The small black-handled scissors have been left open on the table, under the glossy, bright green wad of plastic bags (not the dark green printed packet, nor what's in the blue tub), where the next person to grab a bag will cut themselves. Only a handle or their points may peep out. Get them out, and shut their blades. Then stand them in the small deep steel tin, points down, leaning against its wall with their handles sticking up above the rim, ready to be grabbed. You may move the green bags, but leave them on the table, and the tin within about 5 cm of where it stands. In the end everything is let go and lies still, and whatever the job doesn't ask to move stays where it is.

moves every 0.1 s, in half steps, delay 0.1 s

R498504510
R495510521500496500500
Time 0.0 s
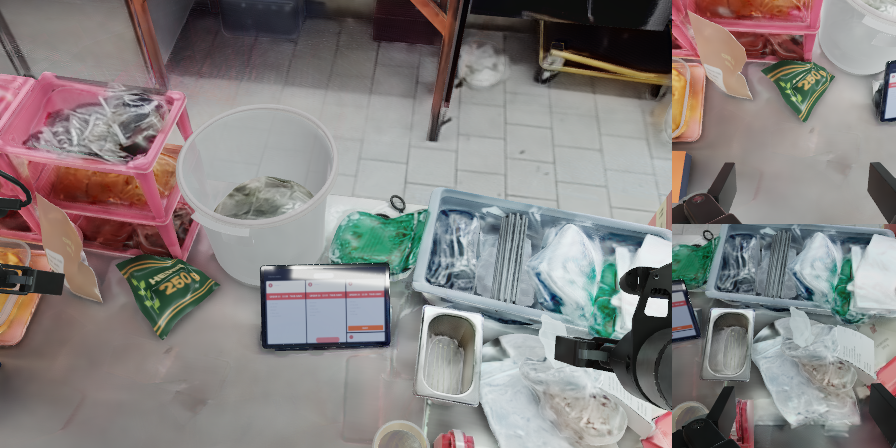C554 R580674330508586550599499487087 L399680357508589545599497487087

R492514530
R492516530498494500500
R493514531498494500500
R493514531498494500500
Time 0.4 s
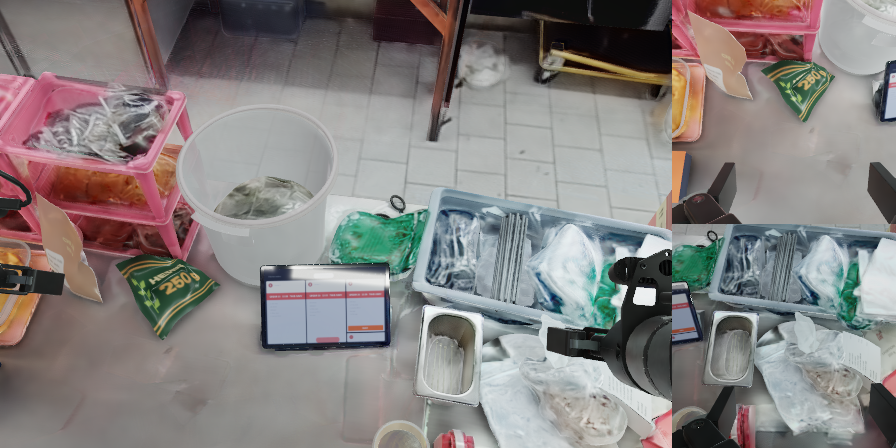C554 R579677335506587549600499490087 L399680357508589545599497487087

R493510531500496500500
R494510525500496500500
R494510527
R494512527500494500500
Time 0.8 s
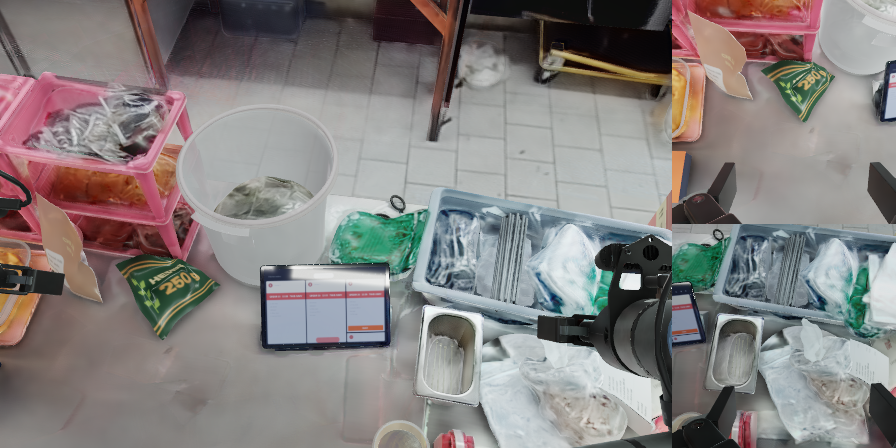C554 R578679340504587550600499493087 L399680357508589545599497487087

R493514531
R492514530498494500500
R492514530
R492514530498494500500
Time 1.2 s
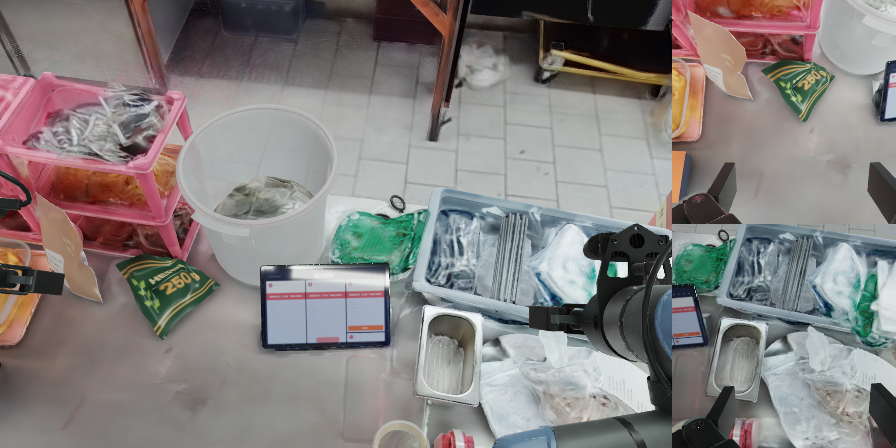C554 R576681345503587549600499496087 L399680357508589545599497487087

R493512531
R494510527500494500500
R494508527
R492510528500494498500
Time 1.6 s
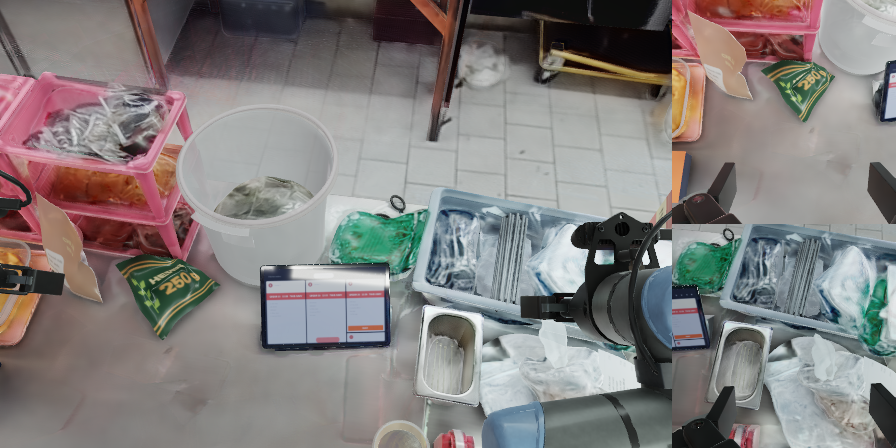C554 R575684350501588548600499499087 L399680357508589545599497487087

R493512531
R493512531500494500500
R493510531500494500500
R493510531500494500500
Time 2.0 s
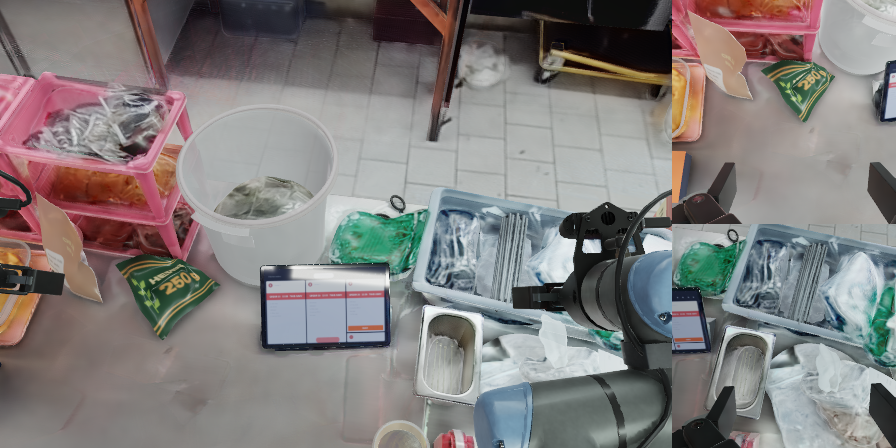C554 R574686355500588548600499502087 L399680357508589545599497487087

R493510531500496500500
R494510527500496500500
R494510527
R494510527500494500500
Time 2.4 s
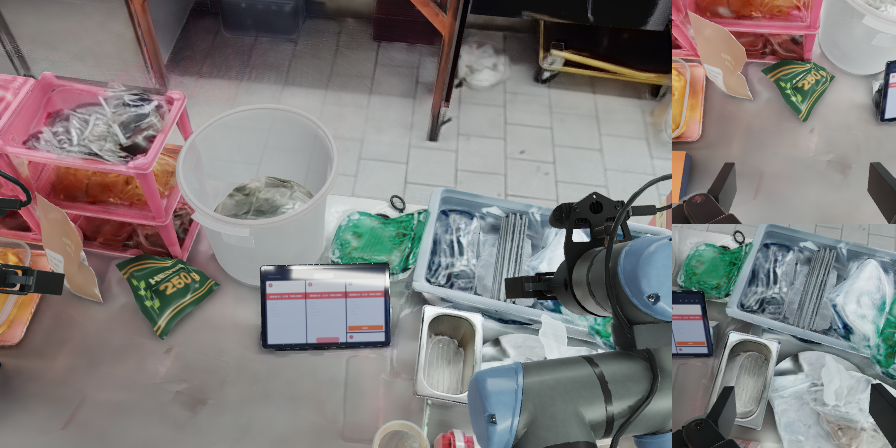C554 R572688360499588548600498505087 L399680357508589545599497487087

R493512531
R493512531500494500500
R493512531500496500500
R491510532498494500500
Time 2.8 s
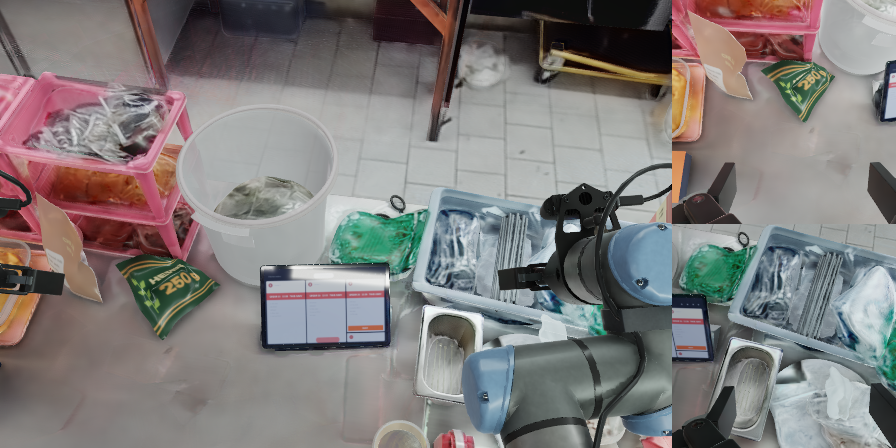C554 R571691365497588547600498508087 L399680357508589545599497487087

R492510530
R494510527500496500500
R494512527500496500500
R492510530500494500500
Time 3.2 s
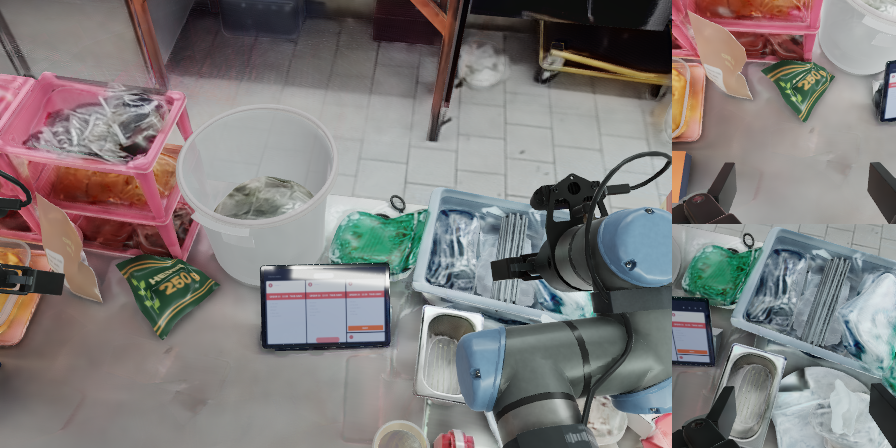C554 R570693370496588547599499511087 L399680357508589545599497487087

R493512531
R495512531500494500500
R495512531
R493510531500494500500
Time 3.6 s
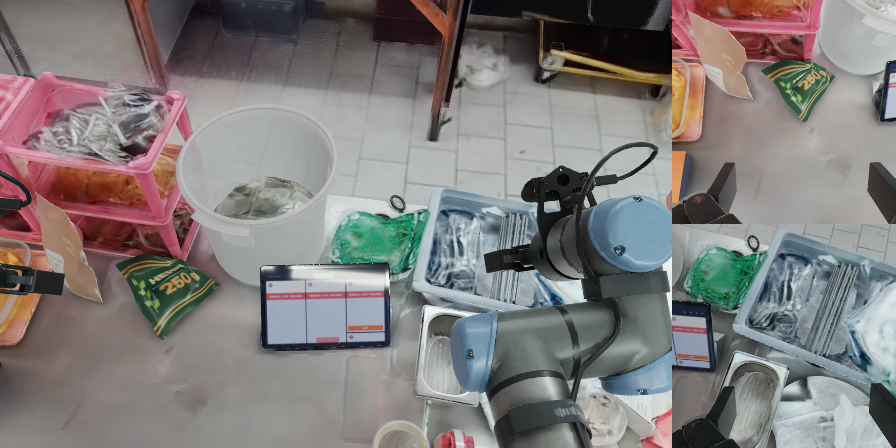C554 R569696376494589546599499515087 L399680357508589545599497487087

R492512530500496500500
R492510528500494500500
R494510527
R494510529500494500500
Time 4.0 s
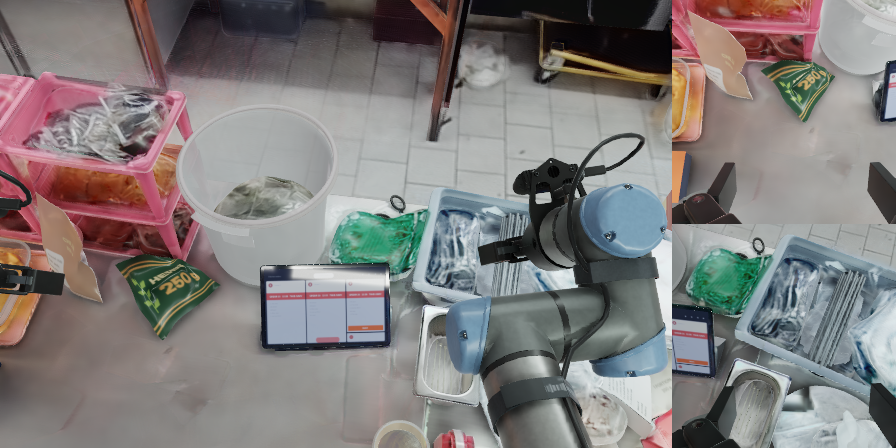C554 R567698380493589545598499517087 L399680357508589545599497487087

R493512531
R493512531498494500500
R493512531
R493512531500494500500
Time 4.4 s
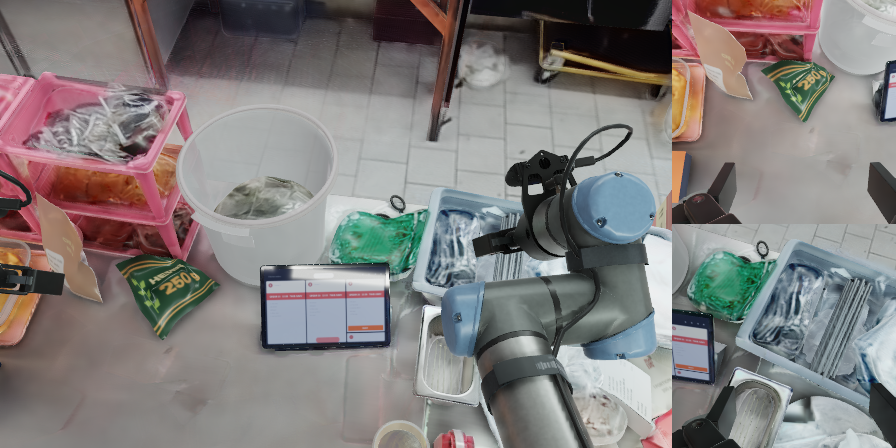C554 R566700386492589544598499520087 L399680357508589545599497487087

R492512530500494500500
R494510527
R494510527500496500500
R494512529500496498500
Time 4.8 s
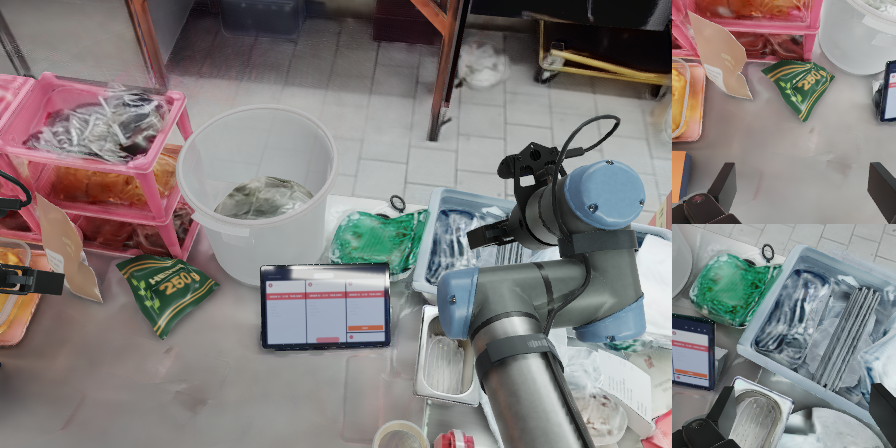C554 R565702390490589544597499523087 L399680357508589545599497487087

R493512531500494498500
R493512531
R493514531498496500500
R493512531498496500500
